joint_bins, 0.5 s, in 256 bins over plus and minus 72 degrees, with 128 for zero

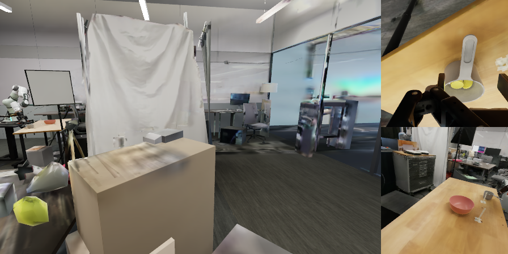R joints 2 38 -44 -118 85 148 -92, 497 -413 98, 42 -10 -90, 21 98 -1, 67. Camera 2899 -3476 615, 7 98 -20, 100 -7 0

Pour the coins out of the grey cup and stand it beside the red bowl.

128 128 128 128 128 128 128 203
